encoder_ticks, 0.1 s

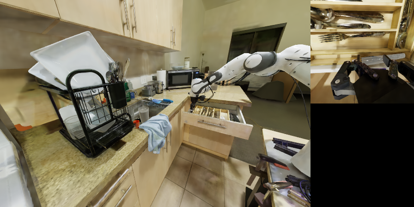R joints -37 57 17 -75 -14 129 -25, 670 -301 -102, 1 5 -100, -14 99 5, 74. Camera 327 672 382, 63 -69 -36, -75 -66 -5
1623,2699,2241,1192,1886,3515,1759,74

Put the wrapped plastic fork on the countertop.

1641,2668,2227,1154,1854,3535,1761,66
